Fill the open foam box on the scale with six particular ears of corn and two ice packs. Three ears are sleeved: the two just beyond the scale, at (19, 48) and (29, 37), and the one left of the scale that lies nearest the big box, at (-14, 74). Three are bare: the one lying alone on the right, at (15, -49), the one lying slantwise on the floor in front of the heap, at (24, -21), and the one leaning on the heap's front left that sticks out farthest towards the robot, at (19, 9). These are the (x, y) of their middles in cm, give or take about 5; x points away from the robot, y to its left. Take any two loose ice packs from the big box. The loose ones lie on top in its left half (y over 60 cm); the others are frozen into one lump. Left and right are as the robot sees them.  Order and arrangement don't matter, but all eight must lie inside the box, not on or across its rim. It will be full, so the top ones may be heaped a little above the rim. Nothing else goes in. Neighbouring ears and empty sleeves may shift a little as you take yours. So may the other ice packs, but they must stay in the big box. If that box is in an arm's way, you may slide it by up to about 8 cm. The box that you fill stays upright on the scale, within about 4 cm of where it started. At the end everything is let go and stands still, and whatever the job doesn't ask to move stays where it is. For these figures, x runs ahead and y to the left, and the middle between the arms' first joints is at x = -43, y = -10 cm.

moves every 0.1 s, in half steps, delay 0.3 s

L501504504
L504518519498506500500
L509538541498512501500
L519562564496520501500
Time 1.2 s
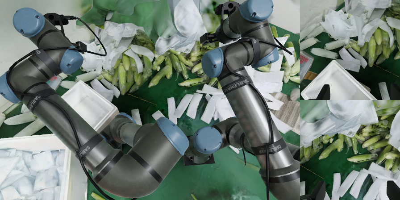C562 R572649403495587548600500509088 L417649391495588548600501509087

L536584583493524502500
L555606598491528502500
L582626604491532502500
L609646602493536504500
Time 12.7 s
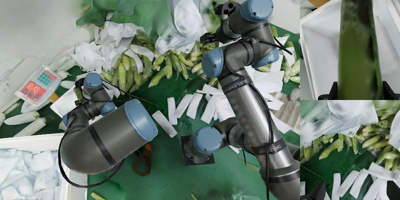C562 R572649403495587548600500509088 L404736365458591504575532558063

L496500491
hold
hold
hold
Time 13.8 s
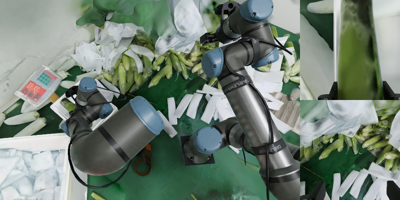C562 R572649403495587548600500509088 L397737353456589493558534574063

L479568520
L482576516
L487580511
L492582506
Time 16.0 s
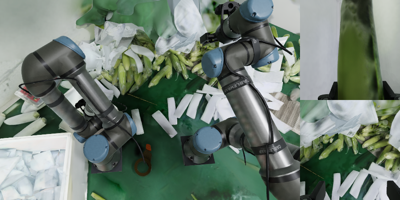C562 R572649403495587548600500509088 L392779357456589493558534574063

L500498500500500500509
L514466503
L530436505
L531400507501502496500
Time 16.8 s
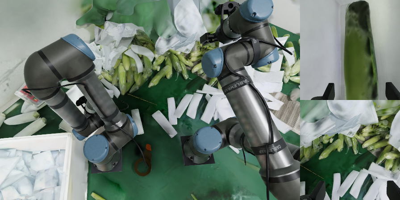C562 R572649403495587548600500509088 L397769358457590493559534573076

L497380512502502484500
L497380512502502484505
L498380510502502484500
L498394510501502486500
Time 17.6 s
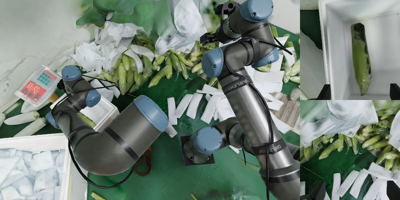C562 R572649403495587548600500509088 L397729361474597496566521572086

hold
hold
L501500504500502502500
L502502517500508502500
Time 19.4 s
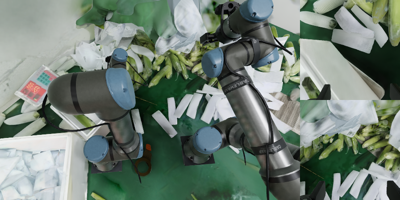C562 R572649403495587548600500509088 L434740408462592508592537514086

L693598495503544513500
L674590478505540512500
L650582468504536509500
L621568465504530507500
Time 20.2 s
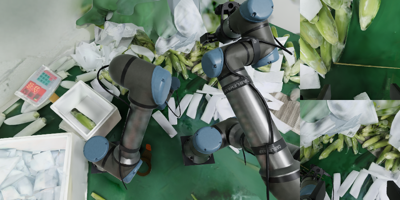C562 R572649403495587548600500509088 L501774412459584535578552465086

hold
hold
hold
L511508521500502498500
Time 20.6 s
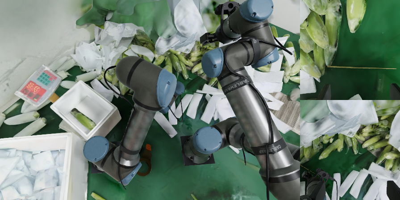C562 R572649403495587548600500509088 L506777410460584537576553462086

L536524581501510494500
L563546655503520488500
L574562707503530486500
L567568718507532489500
L550562693508530492500
L530542631507520496500
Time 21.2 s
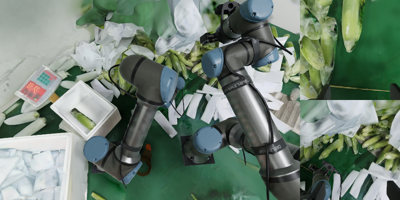C562 R572649403495587548600500509088 L514782428467585541575550456086

L510520560502510499500
L501504515
hold
hold
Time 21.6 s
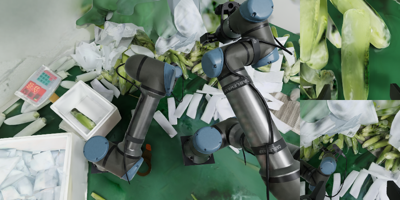C562 R572649403495587548600500509088 L522792458478584549569549447086

hold
L497510505
L494522509
L491532512500502500500
L491532510
L494520507
L496518507
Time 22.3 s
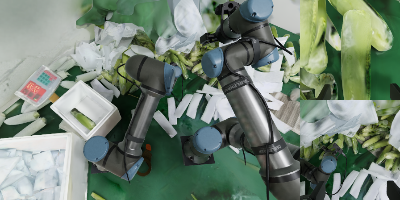C562 R572649403495587548600500509088 L522794460478584549569549446086

L495520511
L494530517
L492530517500502498500
L492530517
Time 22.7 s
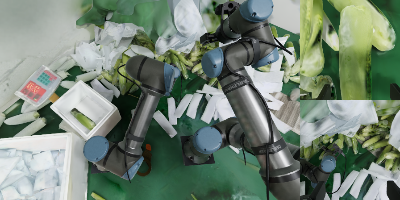C562 R572649403495587548600500509088 L521799462479584549568549446086

L493522511
L495522513
L495524513
L494530517
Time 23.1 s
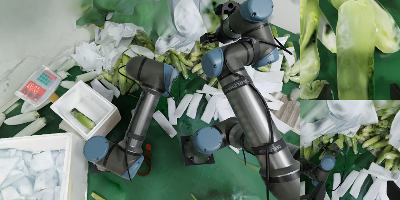C562 R572649403495587548600500509088 L519804465480584550568549445086

L495524513
L498514508500500500460
L500504502500500500460
L500500500500500500460
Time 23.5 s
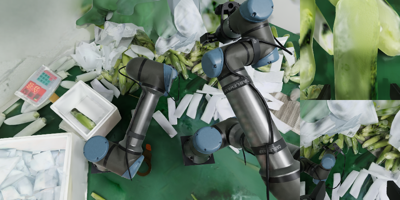C562 R572649403495587548600500509088 L518808467480584550568549445086

L503502497498500500460
L501502494498502500460
L502500499498500500460
L501500496500502500460
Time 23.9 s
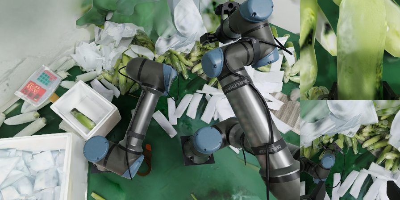C562 R572649403495587548600500509088 L517808468479584550568549446063

hold
hold
hold
hold
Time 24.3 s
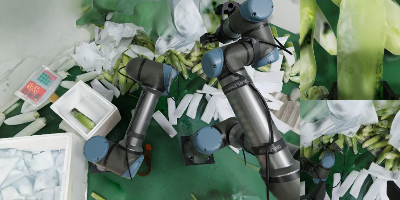C562 R572649403495587548600500509088 L517808468479584549568549445064

L501472478
L503440455499498498490
L501410426499496496490
L500404416499494494490
L497410401500492492490
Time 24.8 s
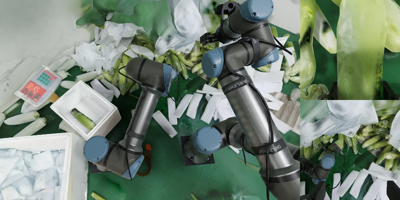C562 R572649403495587548600500509088 L517806465479585549568549445064

L496416398501490488490
L493420391501488488490
L493422391501488488490
L491420393501488488490
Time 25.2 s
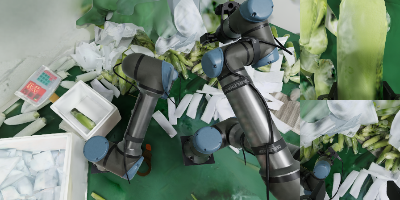C562 R572649403495587548600500509088 L517792452480586548571546447064

L488420394501488486490
L467418406498484483490
L448418416495480478490
L421420434493476476490
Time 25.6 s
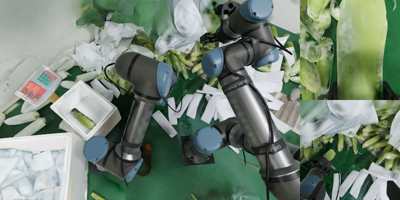C562 R572649403495587548600500509088 L515779431483587546578541452064

L411420444494474474490
L403422450494474472490
L405422450494474472490
L405424450497474470490
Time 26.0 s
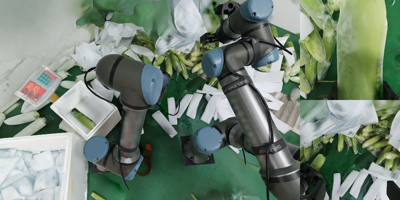C562 R572649403495587548600500509088 L505763414489590542589528463064

L405422450498474473490
L403422450501474471490
L405422450503476472490
L405424450505476472490
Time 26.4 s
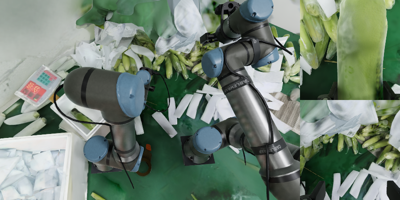C562 R572649403495587548600500509088 L487749405499593538597510477064

L405424450505476472490
L405424452507476473490
L405424452508476473490
L419434460509480480490
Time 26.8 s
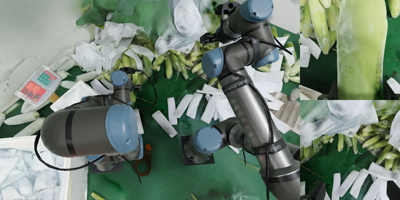C562 R572649403495587548600500509088 L472737396508592539599495491064

L434446468508482483490
L465470483504492491490
L483484494
L500496502
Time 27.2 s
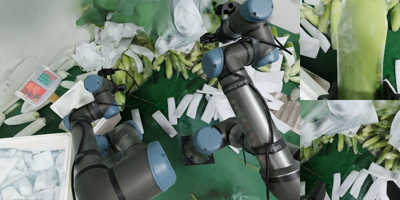C562 R572649403495587548600500509088 L455724387517588544598479505064

hold
hold
hold
hold
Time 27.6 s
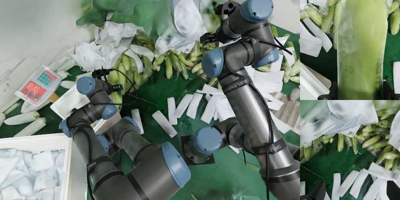C562 R572649403495587548600500509088 L451720385519587546596474508063

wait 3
L481506502495490497490
L429524504482468488490
L363548496466440477490
L317568481457422467490
L310576458456416463490
L336572448461424464490
L391552455473448475490
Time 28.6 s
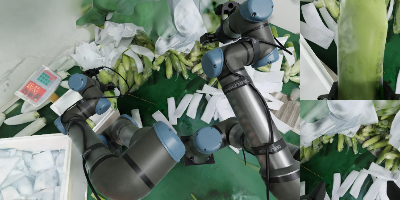C562 R572649403495587548600500509088 L435725385517590539589469534063

L452524476489476487490
L489506493497494497490
hold
L502504499
